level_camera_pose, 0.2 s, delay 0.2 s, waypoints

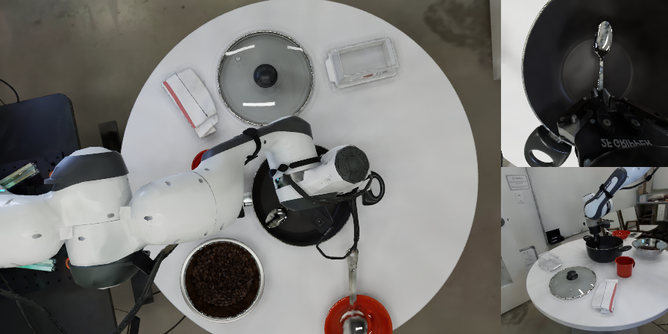R 158 1329 51, -11 99 -8, -71 -2 70, 14. Camera 1386, 1 100 7, 100 -1 0
R539832263489599492429498570014

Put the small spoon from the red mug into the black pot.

R541838265491599491427499568000
